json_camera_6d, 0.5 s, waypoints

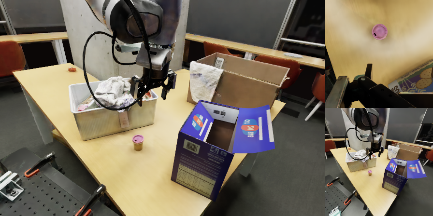R -36 -22 588, -13 73 67, 85 -26 45, 87. Camera 549, 6 -85 -52
{"arm": {"position": [-0.036, -0.022, 0.588], "rotation": [-0.503, -0.633, 0.589, 0.854, -0.261, 0.450], "gripper": 0.087}}

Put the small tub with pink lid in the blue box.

{"arm": {"position": [-0.082, 0.011, 0.632], "rotation": [-0.399, -0.691, 0.602, 0.901, -0.175, 0.396], "gripper": 0.086}}
